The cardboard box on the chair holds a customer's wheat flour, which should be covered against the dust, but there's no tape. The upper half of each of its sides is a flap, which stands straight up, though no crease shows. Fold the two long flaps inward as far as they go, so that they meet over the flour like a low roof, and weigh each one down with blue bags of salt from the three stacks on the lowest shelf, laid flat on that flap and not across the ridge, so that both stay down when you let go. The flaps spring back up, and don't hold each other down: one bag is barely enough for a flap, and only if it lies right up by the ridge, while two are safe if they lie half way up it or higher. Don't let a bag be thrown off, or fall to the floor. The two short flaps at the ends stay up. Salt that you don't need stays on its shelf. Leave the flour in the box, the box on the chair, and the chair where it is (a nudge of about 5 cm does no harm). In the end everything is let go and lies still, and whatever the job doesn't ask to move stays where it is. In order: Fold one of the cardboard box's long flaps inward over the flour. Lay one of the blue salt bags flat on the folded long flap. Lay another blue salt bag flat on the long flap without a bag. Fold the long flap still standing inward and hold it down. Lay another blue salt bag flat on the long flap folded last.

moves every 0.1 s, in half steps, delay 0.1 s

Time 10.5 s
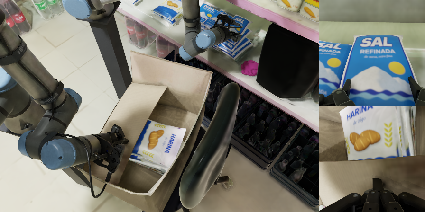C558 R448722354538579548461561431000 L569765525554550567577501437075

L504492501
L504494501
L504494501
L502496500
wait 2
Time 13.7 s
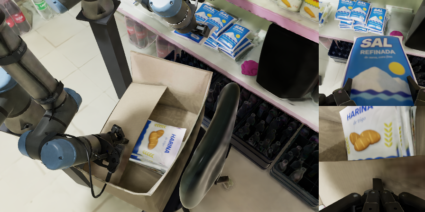C558 R448722354538579548461561431000 L511681436528583548587499450073

L421452383495494505490
L419458382495492503490
L419460384495492505490
L419460384495492503490
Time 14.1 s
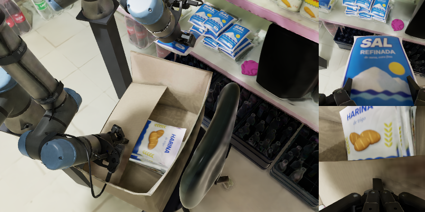C558 R448722354538579548461561431000 L497671415524586545589499454073

L414470385493492503490
L410478387494492501490
L401512401490492500490
L395538414488492498490
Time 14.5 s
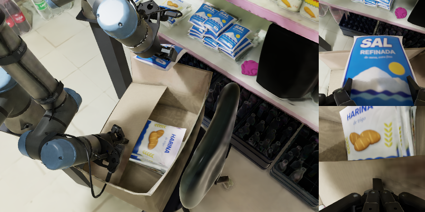C558 R448722354538579548461561431000 L481665395521588543591498459073

L402586458487492493490
L418612492488492489490
L436632526488494487490
L443626530488496487490
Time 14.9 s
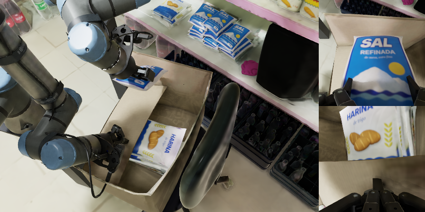C558 R448722354538579548461561431000 L465680387524590536593490464073

L462618535492498490490
L477610536495498493490
L493592517
L494584497
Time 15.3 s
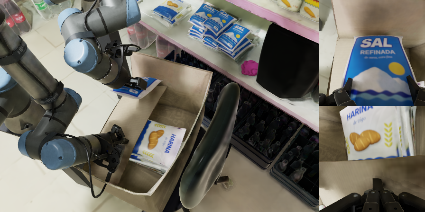C558 R448722354538579548461561431000 L459701393529590532592482466072

L494568468
L490562455
L493556454
L496558460
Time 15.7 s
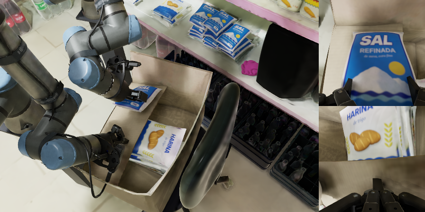C558 R448722354538579548461561431000 L458712388529590532592482466072

L501554476
L503552486
L503534496
L502518500
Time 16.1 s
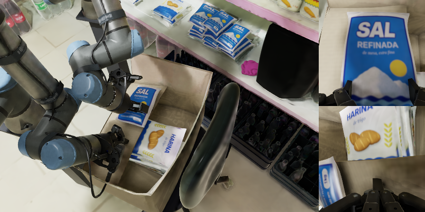C558 R448722354538579548461561431000 L458721383529590531592482466072

L500506502
L500506502
L500506502
L500506502
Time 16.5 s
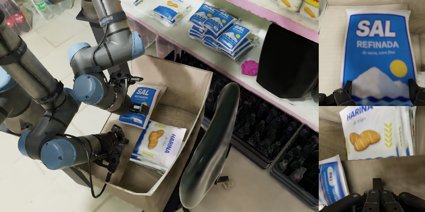C558 R448722354538579548461561431000 L458722383529590532592482466072

L500504502
hold
hold
hold
L500500500500500500515
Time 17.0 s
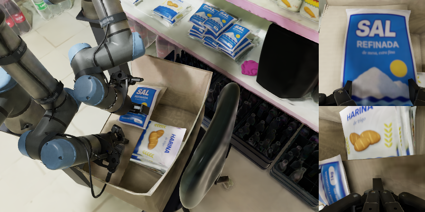C558 R448722354538579548461561431000 L458722384529590532592482466072

L500500500500500500515
L500500500500500500515
L500500500500500500510
hold
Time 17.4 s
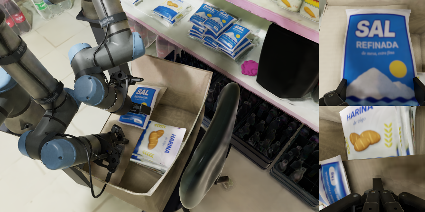C558 R448722354538579548461561431000 L458722384529590532592482466087

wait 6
L493472503
L487444506
L489408516500500502500
L499392524502502502500
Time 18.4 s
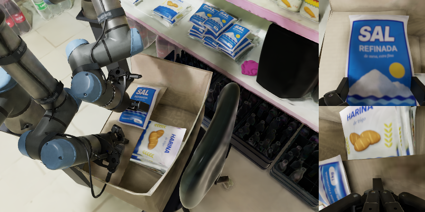C558 R448722354538579548461561431000 L457717385529590533592483466087

L530388553507504505500
L555396572511506506500
L575400586513506509500
L574404588513508509500
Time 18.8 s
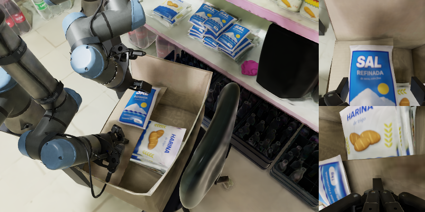C558 R448722354538579548461561431000 L463698394526589536592488463087

L581414595513508509500
L584426602511510508500
L591456609511508506500
L592478614511510504500
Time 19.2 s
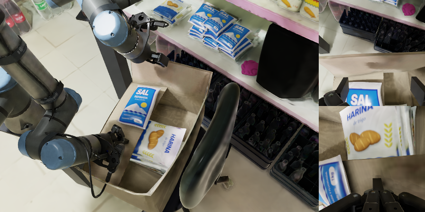C558 R448722354538579548461561431000 L477684412523588542590496457087

R495492503 L592516614512508500500
R491484504 L586536611511510498500
R487480506 L581562606509508496500
R485480505 L578572601507510495500
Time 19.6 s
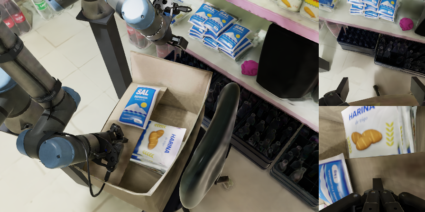C558 R447720355539579548461561431000 L494687432525585546588500452087

R485480505 L577582599507508495500
R487478506 L575586596509508496500
R491488502 L573588596512508492500
R496496501 L571590593512508492500
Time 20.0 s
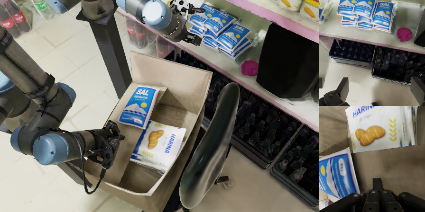C558 R445716355539579548461561431000 L508702449530582549585500448087

L569594593512508490500
L571596593514508491500
L569598593514510489500
L568598591516510489500
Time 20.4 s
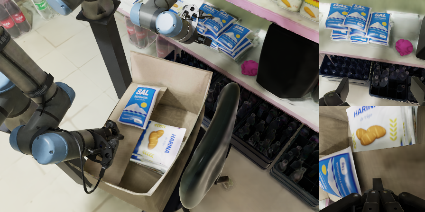C558 R445716355539579548461561431000 L521719466538575553582499443087

L566598590514508489500
L566598590516508489500
L566598590514508489500
L568598589516508489500
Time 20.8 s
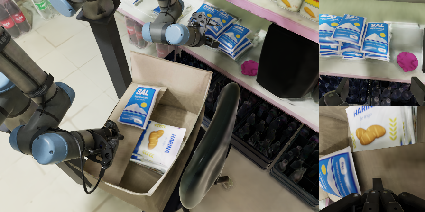C558 R445716355538579548461561431000 L533737482547567558579499438087

L568598589516508489500
L568598589516508489500
L563594584514508489500
L562588579514508489500
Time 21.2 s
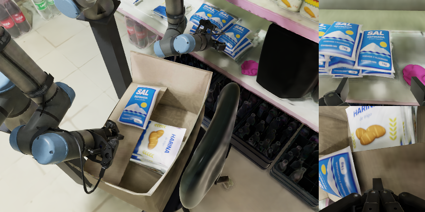C558 R445716355538579548461561431000 L546754498554557561575499434087

L547570562512506492500
L537554548507504493500
L518526524
L508510512
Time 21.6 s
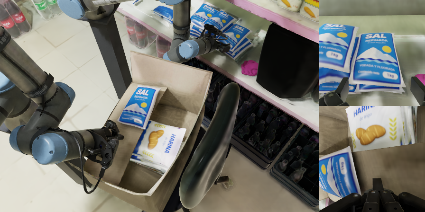C558 R445716355538579548461561431000 L554767509559551563573500432087

hold
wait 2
R498474500 L514510513500496500496
R496450497496500501500 L528520526500492500500
R522424470482500500500 L543534541500488500500
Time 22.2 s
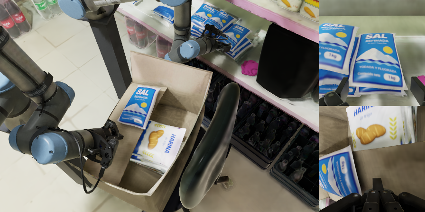C558 R444714355538579548460561431000 L556768511559550563574500432085

R550420444469500502500 L546538546500486500500
R574414423459498502500 L546538546500488500500
R579416422458498504500 L541534541502492500500
R584418417457498502500 L534530535
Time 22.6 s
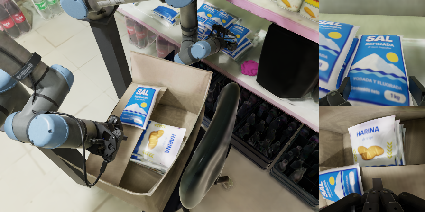C558 R453700346536588532460546421000 L564774519554550568578500438083

R586424415457500502500 L531530530
R591438410457498500500 L527526528
R595448409457498500500 L528524526
R600470405461498501500 L517514516
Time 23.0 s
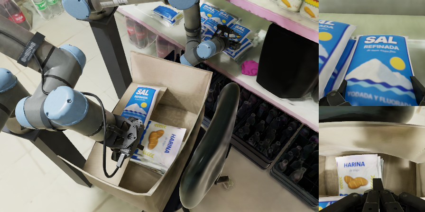C558 R469688330535593507460522411000 L570779524553550569579500439083

R602482406461500501500 L507510507
R594512414467500500500 L498504500
R584528423470500498500 L498504500
R552556453484500499500 L498504500500500502460
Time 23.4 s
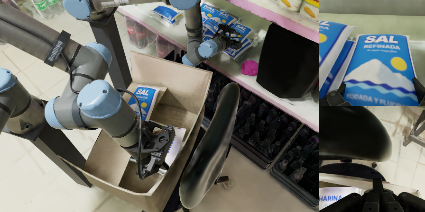C558 R486686313535592486460501408000 L571780526553549569579500439083

R527570477492500498500 L498504500500500502460
R505572497 L498504500498500500460
R498564498 L500502500498500500460
R498534500 L497488493498502500460
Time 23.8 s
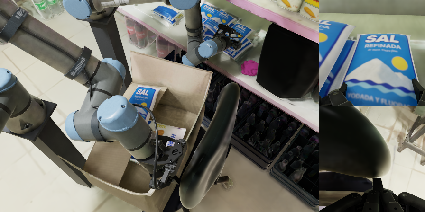C558 R491698308536591481460497408000 L571780526553550569579500439079

R498516500 L492476488500502502460
L489466484
L491462484
L496472489500498498460
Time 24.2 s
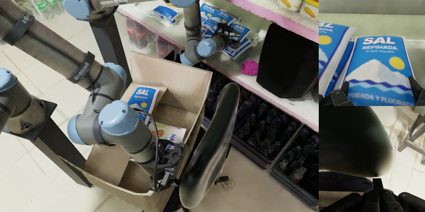C558 R491701308536591481460497408000 L569777524553551568578501438076

L501484496500498498460
L504494499500500498460
L504494501
L502494500
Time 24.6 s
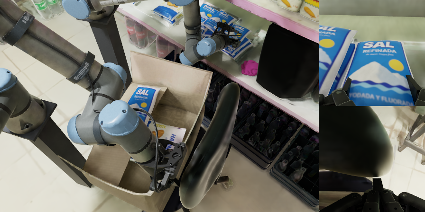C558 R491701308536591481460497408000 L569775523553550568579500438075

hold
hold
L502496500
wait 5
L500508500
L502516500
L502520500
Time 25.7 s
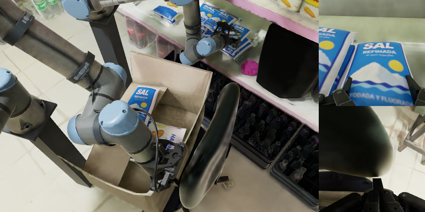C558 R491701308536591481460497408000 L569774523554550568579500438074

L498524500
L496518501500500502514
L496512501500500502509
L496508499500500502509
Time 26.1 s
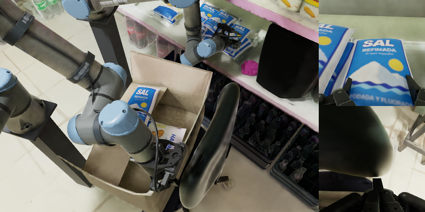C558 R491701308536591481460497408000 L570777523554550568579500438076

L496508499
L498508500
L498506500
L498506500
L498504500
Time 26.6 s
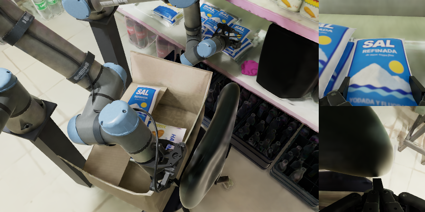C558 R491701308536591481460497408000 L570777523554550568579500438082

L498504500
hold
hold
L505506505
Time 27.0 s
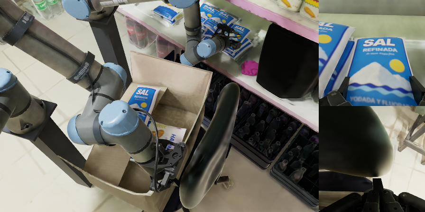C558 R491701308536591481460497408000 L569778523553550568579500438082

L510512510
L513516515
L512514513
L506512509
L501508506
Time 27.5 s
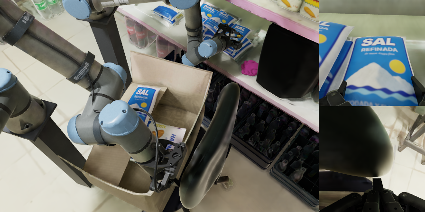C558 R491701308536591481460497408000 L571779525554550568579500438083

L500506502500500500460
L500504502500500500460
L498502502500500500460
L496498499500500500460
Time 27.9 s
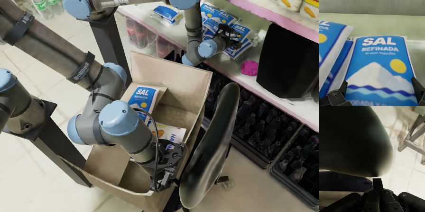C558 R491701308536591481460497408000 L571780525554550568579500438080

L498500500500500500460
L494496497500500502460
L496496497500500500460
L496496499
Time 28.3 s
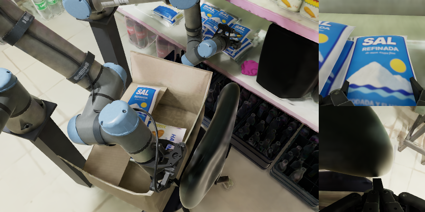C558 R491701308536591481460497408000 L571779525554550568579500438077

hold
hold
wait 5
L498492498
L497486493
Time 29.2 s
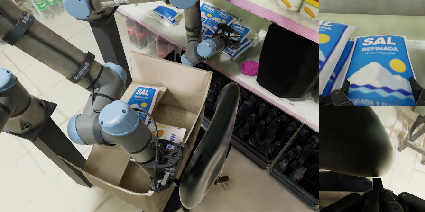C558 R491701308536591481460497408000 L570779525554550568579500438076

L494476489
L495470485
L494468487
L496472489
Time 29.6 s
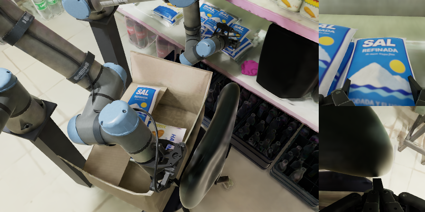C558 R491701308536591481460497408000 L569776523554550568579500438076

L499482494
L501490496
L502494498
L502494498
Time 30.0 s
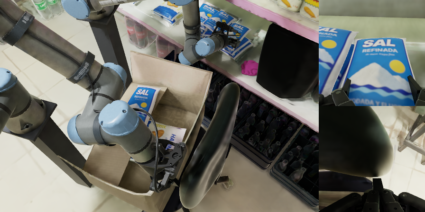C558 R491701308536591481460497408000 L568774522554550568579500438075

L502496500
hold
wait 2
R482502511 L483490480
R463506521 L465482459
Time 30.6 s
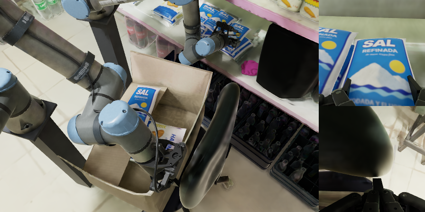C558 R491701308536591481460497408000 L568773522554550568579500438075

R445506530498494502500 L437468427
R441506529495488503500 L422462411
R440506525492476509500 L412446399500504502490
R443506519489472512500 L414438400500510502490
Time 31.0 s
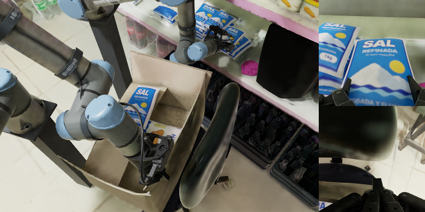C558 R483701313537591481465495407000 L557767509554550568578500438075

R448506514487468512500 L421420405497522504490
R452504515486468509500 L426412410497528504490
R454506515486468509500 L437396416495538505490
R454508515488468510500 L441392417495542505490
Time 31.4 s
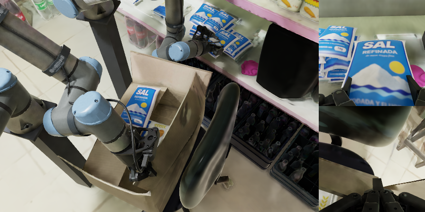C558 R473701316535592481484486402000 L543753492561552559569500428074

R455512514488468510500 L451384419495548505490
R455514514488466510500 L453386415497550506490
R457518514488468510500 L462382415499554504490
R457522514488468510500 L462384413500558502490
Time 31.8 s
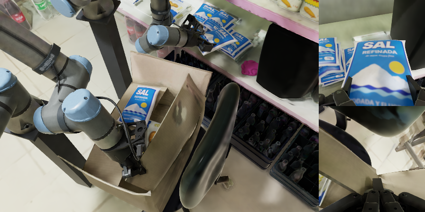C558 R466703318533592481505478403000 L533732477574556538545500411074

R459524512490470510500 L469382410498560502490
R459526510490470510500 L469384410498560502490
R466526510490472508500 L473382409500560500490
R467528510490474508500 L473384411500560500490
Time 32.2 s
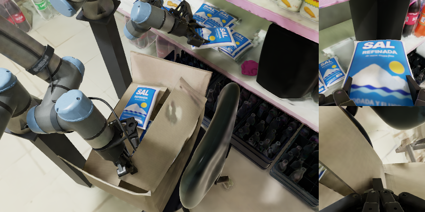C558 R459707320532593481525472407000 L528710461582557507509500400074

R470528508492476509500 L471384407500562500490
R470528506492478509500 L470386404500564502490
R476526506495482507500 L467398396502566500490
R479524504495484505500 L467406390502568502490
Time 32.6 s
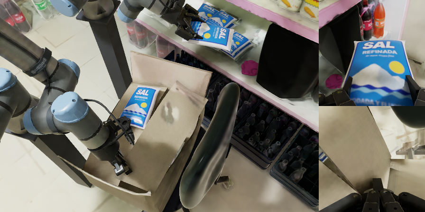C558 R454711322531593480540469414000 L522689444578557475470500405073

R483522503497488506500 L462424381504568503490
R483520503495488505500 L461432376503570505490
R487514502497494504500 L457456367507568505490
R492508500 L454470361507568505490
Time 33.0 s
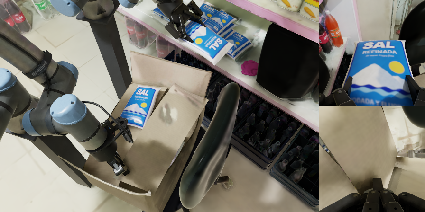C558 R452714322530593480547467418000 L516676423560559446433501426073

R496504501 L451492356509568506490
R496504501 L451504356509568508490
R496504501 L448520357508566512490
R496504501 L448526357508566514490
